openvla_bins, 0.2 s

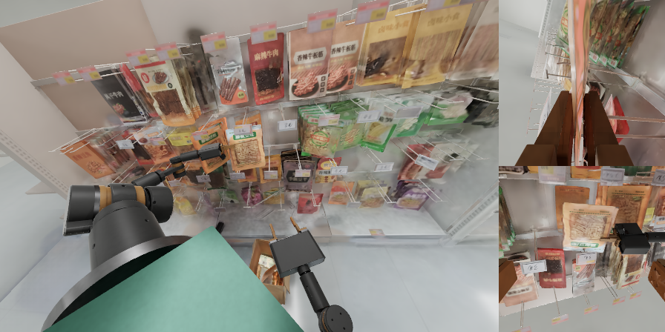R 117 209 607, -27 -61 74, -95 29 -10, 72. L -83 -98 820, 97 -24 5, -12 -28 95, 4. Base. Head 49 43. Camera 1356, -16 -77 -62

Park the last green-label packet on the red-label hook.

128 128 128 128 128 128 254 128 128 129 128 128 128 2 128 128 128 128 128
